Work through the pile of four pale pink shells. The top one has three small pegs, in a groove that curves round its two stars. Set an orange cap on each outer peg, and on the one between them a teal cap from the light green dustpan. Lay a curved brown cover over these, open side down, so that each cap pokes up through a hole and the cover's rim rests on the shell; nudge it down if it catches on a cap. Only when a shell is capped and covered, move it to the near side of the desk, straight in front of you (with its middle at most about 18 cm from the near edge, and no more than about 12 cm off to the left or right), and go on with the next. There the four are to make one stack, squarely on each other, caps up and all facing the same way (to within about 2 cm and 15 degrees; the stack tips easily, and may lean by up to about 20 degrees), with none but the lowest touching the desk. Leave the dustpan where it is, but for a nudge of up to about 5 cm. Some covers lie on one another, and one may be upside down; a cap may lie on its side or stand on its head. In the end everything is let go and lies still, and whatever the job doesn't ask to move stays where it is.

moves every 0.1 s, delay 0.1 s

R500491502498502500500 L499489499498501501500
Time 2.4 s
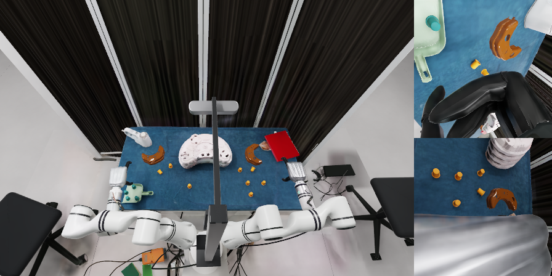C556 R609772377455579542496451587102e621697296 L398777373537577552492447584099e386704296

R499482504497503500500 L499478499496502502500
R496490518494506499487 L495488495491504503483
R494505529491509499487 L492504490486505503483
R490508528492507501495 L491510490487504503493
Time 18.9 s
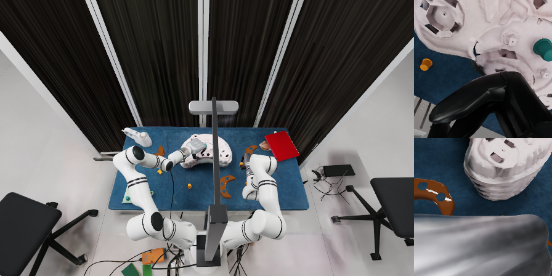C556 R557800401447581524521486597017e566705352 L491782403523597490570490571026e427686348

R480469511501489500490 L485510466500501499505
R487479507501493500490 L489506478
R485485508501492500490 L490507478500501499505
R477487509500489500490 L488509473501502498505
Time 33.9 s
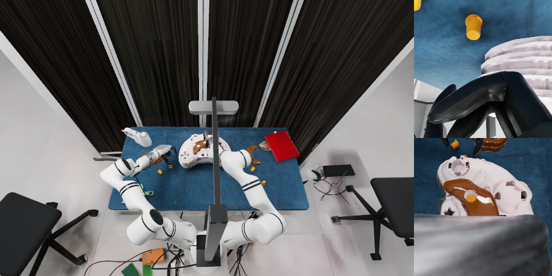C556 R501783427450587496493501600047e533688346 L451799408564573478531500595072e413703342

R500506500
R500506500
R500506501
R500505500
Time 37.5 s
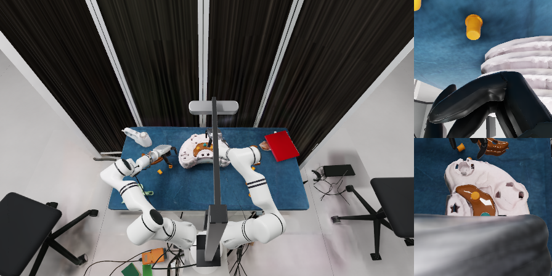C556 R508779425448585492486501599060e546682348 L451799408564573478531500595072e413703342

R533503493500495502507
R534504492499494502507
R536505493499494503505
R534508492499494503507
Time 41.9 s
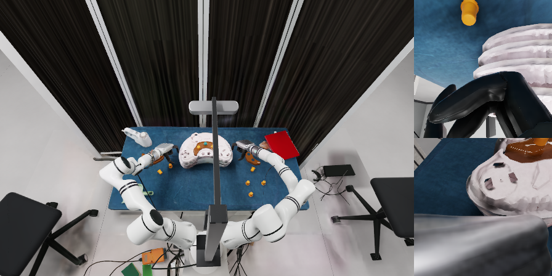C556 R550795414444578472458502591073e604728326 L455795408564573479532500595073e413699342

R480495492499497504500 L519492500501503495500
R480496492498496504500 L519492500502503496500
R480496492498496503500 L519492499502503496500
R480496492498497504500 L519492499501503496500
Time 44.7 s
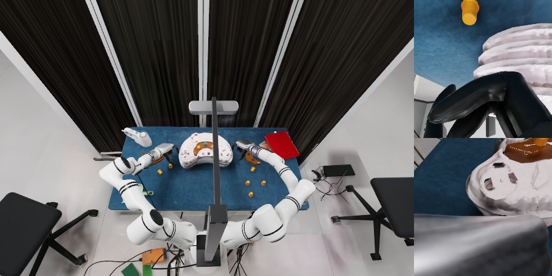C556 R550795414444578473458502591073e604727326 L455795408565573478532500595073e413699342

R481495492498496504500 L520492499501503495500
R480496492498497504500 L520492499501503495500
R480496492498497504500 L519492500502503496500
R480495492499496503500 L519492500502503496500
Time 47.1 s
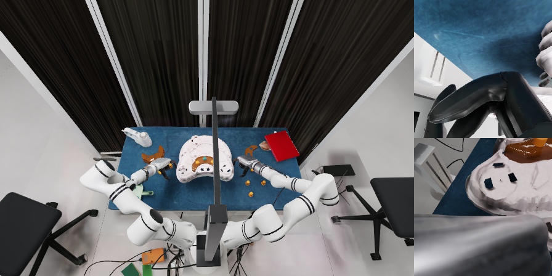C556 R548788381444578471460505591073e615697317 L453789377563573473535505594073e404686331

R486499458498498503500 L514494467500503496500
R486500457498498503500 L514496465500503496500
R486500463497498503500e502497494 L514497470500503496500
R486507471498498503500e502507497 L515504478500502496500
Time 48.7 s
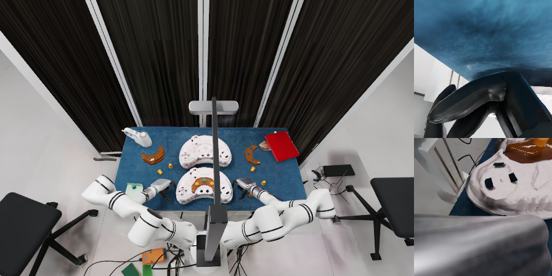C556 R548812358443577470461507592073e618715309 L453812356563572471536507593073e397709326

R486502494500497503500 L515501497501502496500
R486504493500497502500 L515501498501502496500
R486503493500498503500 L515501498501502497500
R486503493499498503500 L516501498501502497500
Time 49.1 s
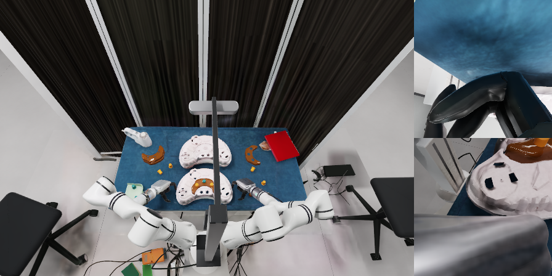C556 R548814358443577470461507592073e617717309 L453814355563572471535507593073e397711326

R486501494499497503500 L515499499501502496500
R486498494500497503500 L515496500501503496500
R486496494500497502500 L515495500501503496500
R486496494500498502500 L515494499501503497500
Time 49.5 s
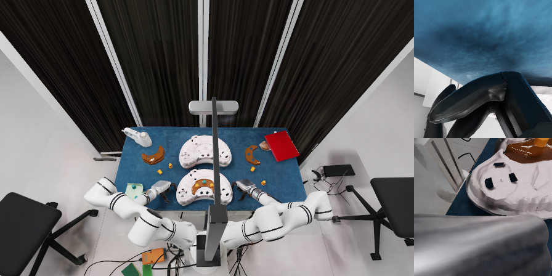C556 R548816358444577470460507592073e617719309 L453816355563572471535506593073e397713325

R485495495499498503500 L514494499501502497500
R484495495499498504500 L514494499500502497500
R484495494499497504500 L514494499500502497500
R485495494500497503500 L514494499501502496500
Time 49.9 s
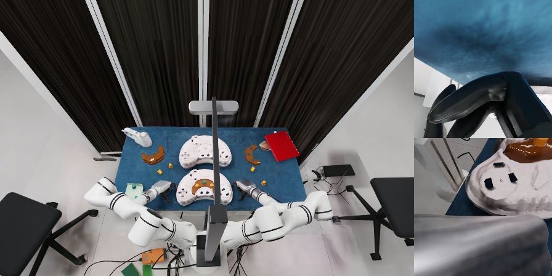C556 R548816358443576470461507592073e617719309 L453816355563572471535507593073e397713326

R486496494500497503500 L515494499501502496500
R485495494499498503500 L515494499501502497500
R485495495499497503500 L515494499501502497500
R485495495499497503500 L514494499500502496500
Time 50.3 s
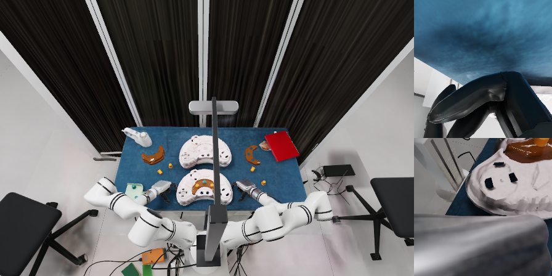C556 R548816358443576470462507592073e617719308 L453816355563572471535506593073e397713325

R486495495500497502500 L515494499501503496500
R486495494500497503500 L515494498501503497500
R485494494500497504500 L514495499501503497500
R486495494500497503500 L515494498501502497500
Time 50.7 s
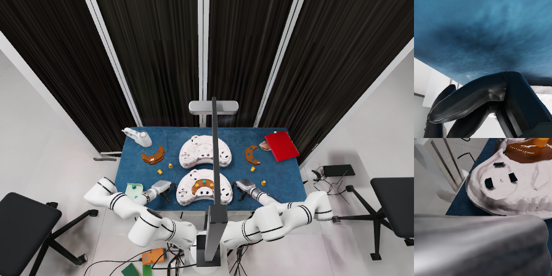C556 R548816358443576470461507592073e617719309 L453816356563572471535506593073e397713325

R486495495499497502500e498500505 L515494498501503497500
R486496495499498502500e498500505 L515494498500502496500
R485495494500498503500 L515494499500502496500
R485494494500497503500 L514494499501503497500
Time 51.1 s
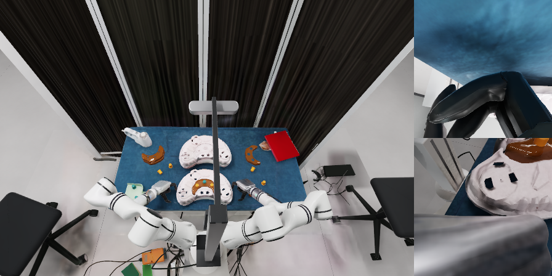C556 R548816358444577470461507592073e617719309 L453816355563572471535506593073e397713325

R485495494499497503500 L514495499501503497500
R485495494499497503500 L514495499501503497500
R485495494499497503500 L514494499501503497500
R486495494499497503500 L515494498501502497500
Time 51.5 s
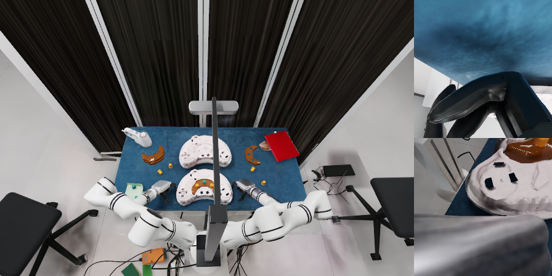C556 R548816358443577470461507592074e617719309 L453816355563572471535506593073e397713325

R486495494500497503500 L515494498501502497500
R486495494500497503500 L515494498500502496500
R486495495500498503500 L515494499500503496500
R486495495500498503500 L515494499501503496500
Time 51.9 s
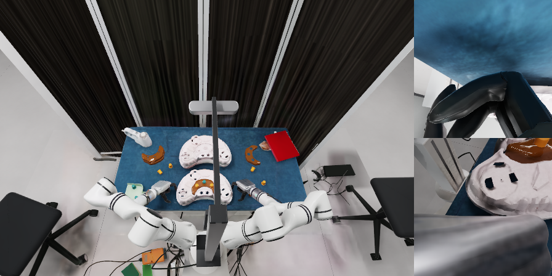C556 R548816358443577470461507592074e617718309 L453816355563572471535507593073e397713325

R485495494499498503500 L515494499501503497500
R485495494499497503500 L514494499501502497500
R485495495499497503500 L514494499501502497500
R485495494500497503500 L515494498500502496500
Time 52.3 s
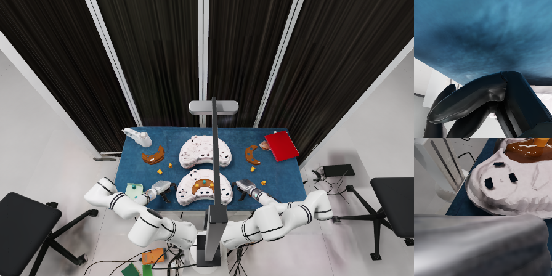C556 R548816358443577470461507592074e617719309 L453816355563572471535506593073e397713326

R486495494500497503500 L515494498500502496500
R486495494500497503500 L515494498501503496500
R486495495500497503500 L515494499501503497500
R486495495499497503500 L515494498501503497500
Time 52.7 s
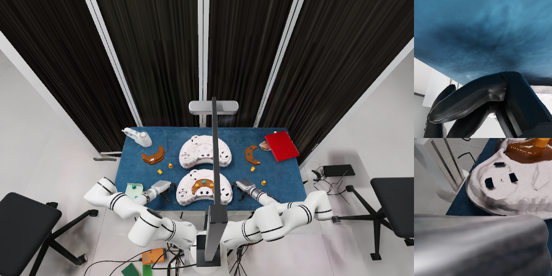C556 R548816358443576470461507592074e617719309 L453816356563572471535506593073e397713325

R486495495499498503500 L515494498501502496500
R486495495500498502500 L515494498501502496500
R486495495500497503500 L515494498500502497500
R485495494499498504500 L514494499500502497500
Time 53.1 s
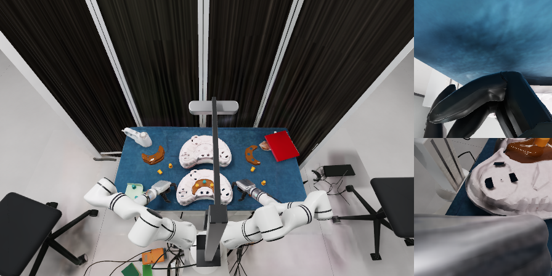C556 R548816358443577470461507592074e617718309 L453816355563572471535506593073e397713325

R486496494500497502500 L515494499501503496500
R486496494499498503500 L515494499501503496500
R485495494499498503500 L514495499501502497500
R484500494501497503500 L513498499502502497500
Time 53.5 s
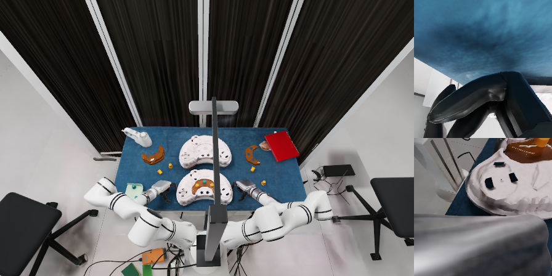C556 R548816358444577470461507592074e617720308 L453816355563572471536506593073e397714325

R482504494503498504500 L511502500503502497500
R483507494502498504500 L512505500503503497500
R484507494500498503500 L514505499502503497500
R487502496500498502500 L514501498501502497500
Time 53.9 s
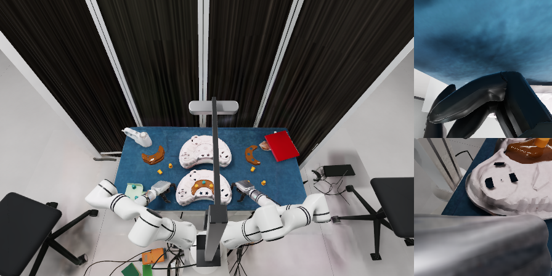C556 R547820358443577472461504592074e616723307 L452819356563573473536504593073e397716325

R489498496500498503500 L512497498501502497500
R492497497500499502500 L509497499501502498500
R495498497 L506498499500501499500
R496498498 L502499500
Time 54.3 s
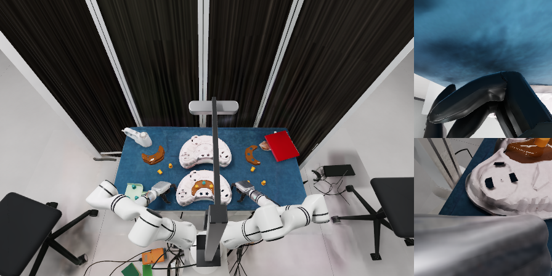C556 R547820358443577472461504592074e616724307 L452820356562573473536504593073e398717324

R500499499500500500500 L500499500500500500500
R506499499 L494499500
R512498499 L488499500
R512490500 L487490502501500502500
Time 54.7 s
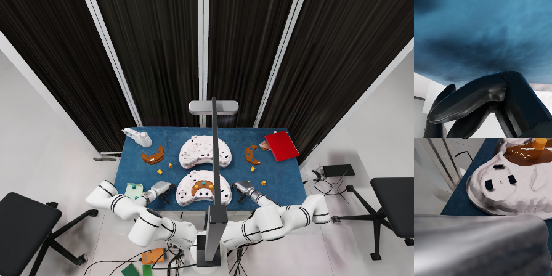C556 R548819357441576472462504592074e617722307 L450819356563573473536504593073e397715324

R508482500501500500500 L492479504501499503500
R512480501500500503470 L491481517502499504496
R524483502500501503470 L487489528503499506500
R532486503502500501489 L484493534504499507500
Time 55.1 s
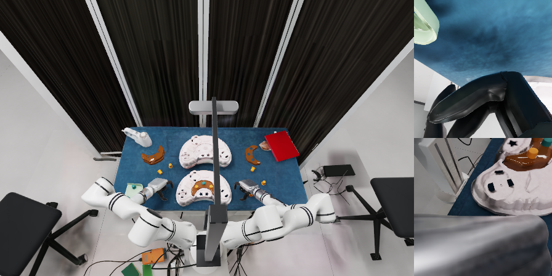C556 R554812358438574472462503593048e618716306 L446813362559577476534503594073e397709325

R521491502 L490496522502500504500
R521495502501499500492 L489497522502500504500
R525494502500501503491 L486498527503500506500
R534494503 L483496535504499507500
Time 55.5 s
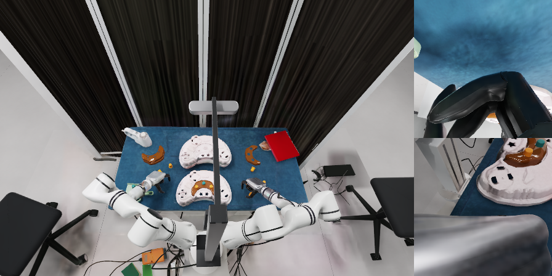C556 R563809359435571474464501593041e619710306 L441812372553582479534502594073e399706328

R523496501501500500500 L489497523503499505500
R513502501 L489497523503500505491
R507507500500499501500 L486498528502500505491
R506509500500500502500 L483496535504499506500
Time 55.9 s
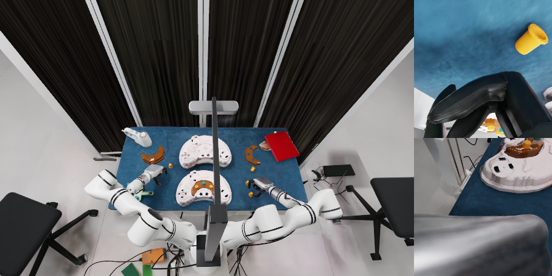C556 R570809359435571474464501593041e619709307 L436811381548586482533501594070e400704331

R504506500 L489497523503499505500
R501503499 L489498521502500505500
L484497526502500506500
L480495532504499507500
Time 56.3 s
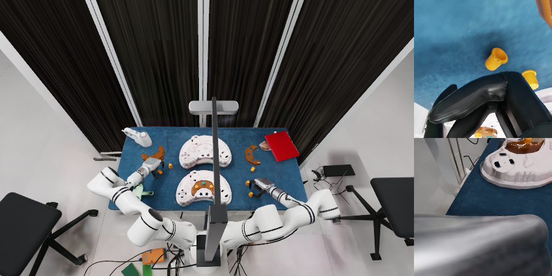C556 R571811360434571475464500593041e619711307 L429809393541590487532500595067e403704333

L487497522503499504500
L485498519503499505495
L479497522503500507495
L475495527504499507500
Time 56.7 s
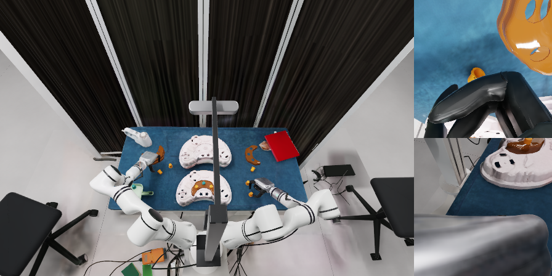C556 R571811360434571475464500593041e619711307 L423808402535593491530498595063e404704335

L482497518503500505500
L483498514502500505500
L481498515502499506500
L481497516502499505500
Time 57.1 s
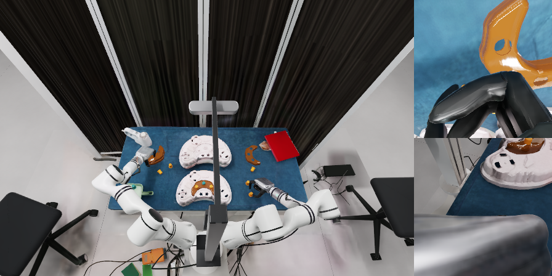C556 R571811360434571475464500593040e619711307 L415806410527596496530496595062e405705336

L485498512502500504500
L487499510502500504500
L491499507
L494503504500500502500
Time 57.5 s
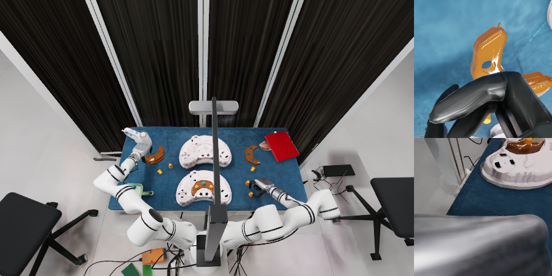C556 R571811359434571475464500593040e619711307 L409805415523597499529494595062e406707337

L495506503
L496507502500500502500
L495507502501499503500
L495507502
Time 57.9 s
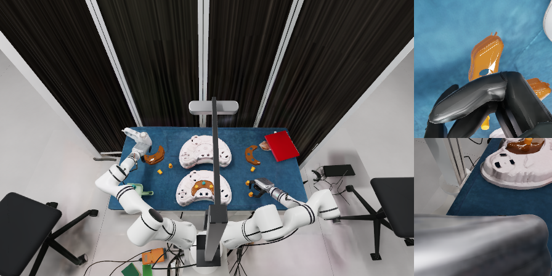C556 R571811359434571475464500593040e619711307 L407807416520598500529494595062e407709337

L497506503
L497504502
L498503499
L499502498
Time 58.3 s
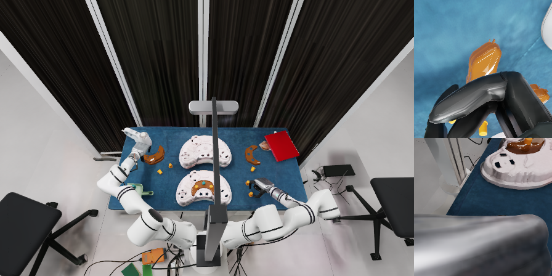C556 R571811359434571475464500593040e619712307 L406808418519598501529494596062e407712337

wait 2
R500506499 L500506499500501501500
R500511499 L499510499
R499509499 L499509499
R499506500 L499507499
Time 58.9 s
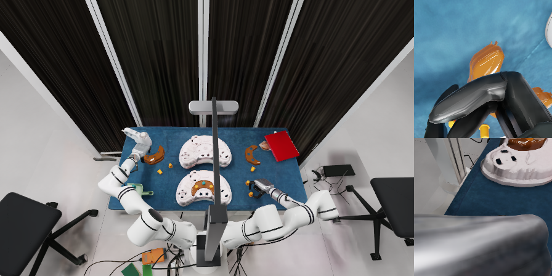C556 R571814359434571475464500593040e618714307 L406811417518598500529494595062e408714337

R500506500 L500506500
R500508499 L500507500
R500505499 L500505500
R500505500 L500505500
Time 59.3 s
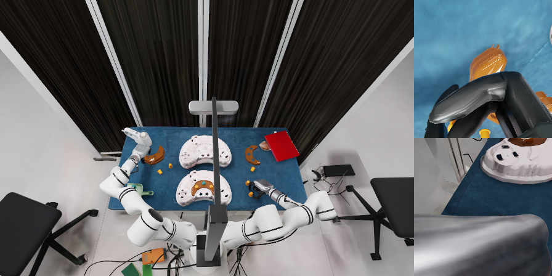C556 R571816359434571475464500593040e618716308 L406813417518598500529494595062e408717337

R500506501 L500506500
R499505500 L500505500
R499502500500499500492 L500503499500501500488
R500501500500500500492 L500501500500501500488
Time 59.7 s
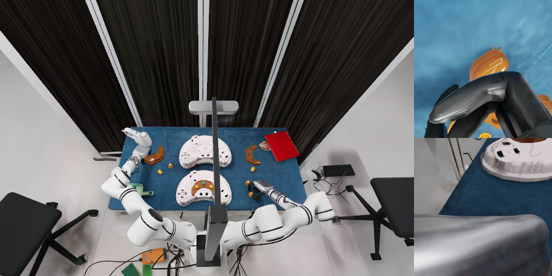C556 R571818359434570474464500593036e617718308 L406815417518598500530494595055e409719337

R500500501500500500475 L500500500500500500466
R499499501500500500478 L500500500500500500470
R500499501 L500500500500500500484
R500500500 L500500500500500500484
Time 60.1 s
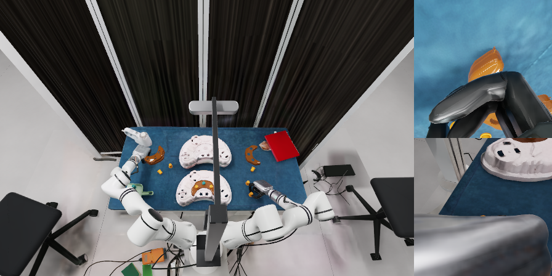C556 R571818359434570474464500593016e618717308 L406815417518598500530494595037e409718337

L500500500500500500484
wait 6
R500489500 L501488500500498500490
R500479500 L501476499500496500490
R498469503 L508474492498491498490
R495465505 L514481482497488497490
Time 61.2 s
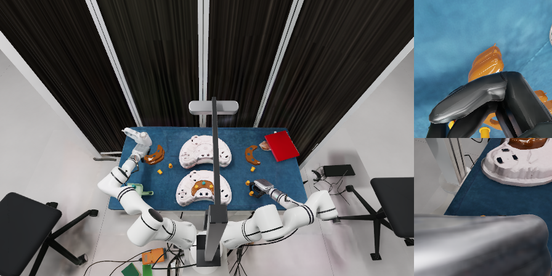C556 R571811359434571474464500593016e619711308 L405809416516599501524495597037e407710337

R494465506 L521486476496488495490
R487472511501501500490 L522491475496488495490
R479478516 L522495475496488496490
R474479518 L522499472495488497490
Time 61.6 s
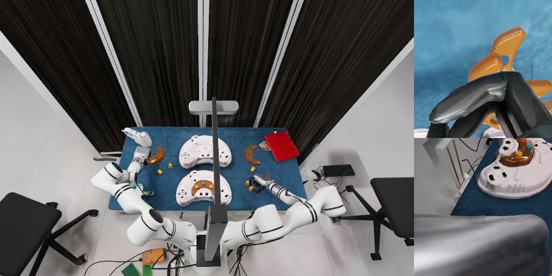C556 R567801363434571476465500594016e619702308 L412805407521598499508499600037e407700337

R473485520 L521499473495488497490
R471490521 L520499474495488497490
R468492521 L519499474495489498490
R479495512 L512499484498494499490
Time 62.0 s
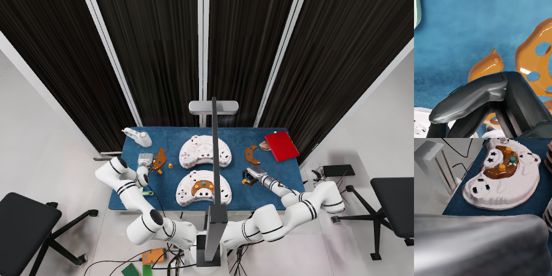C556 R556795372435572476465499594016e618700312 L420805395525597495488508599037e412695341

R479495513500501503490 L513499484498493499490
R475495518 L514500478497489499490
R466491521 L522500474496489497490
R478494512 L514500485498494498490
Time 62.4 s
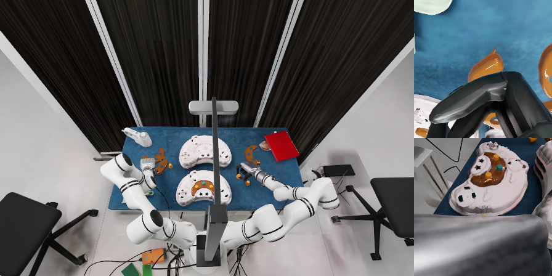C556 R547793380434571477466498594016e615702317 L425805386528596495475512596037e417695344

R479495511 L511499486499494500490
R475496517 L511499481499489501490
R468493521 L517500476499488500490
R480495513 L512500487500493500490
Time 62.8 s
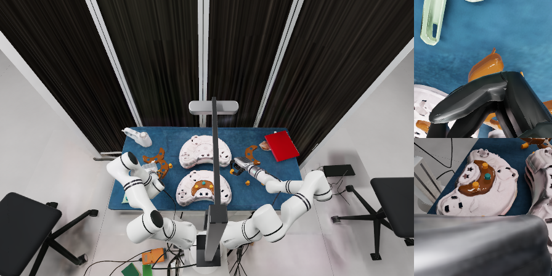C556 R538791386433570477466498594016e611702325 L429805379528596498461513591037e422697347

R481496514 L508500488501493502490
R476498518 L506499485502490503490
R469495522 L510501481501489503490
R481498513 L507500489501493502490
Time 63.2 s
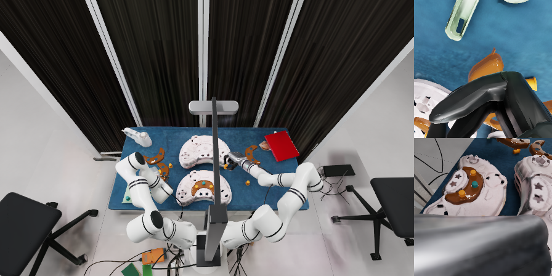C556 R529789393433570477466499594016e603701334 L431805373524597503448510585037e427703350

R481498514501501500490 L507500490501494502490
R476499519 L505499486502490503490
R468497522 L508501482502488504490
R481499513 L507501490501493502490
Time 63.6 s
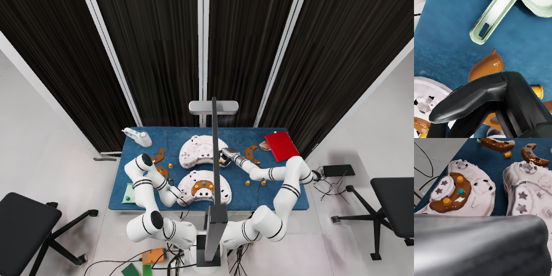C556 R522788399433570478467498594016e596701340 L433805368520598507439507579037e433709352

R481500512 L507500490501494502490
R476501518 L505499487502490504490
R469499522500500501490 L508500483502488504490
R481500512 L506500490502493502490
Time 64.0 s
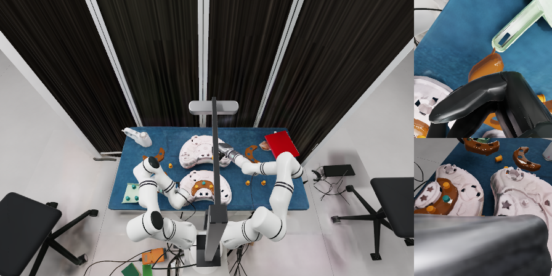C556 R511787408432570479467497594016e586701346 L435805362514598512427502568037e440716352

R481500512 L505501491501494502490e519503502
R475500518 L504500489502492503490e524502502
R469498521 L506501487502491503490
R480500511 L503501492501495502490
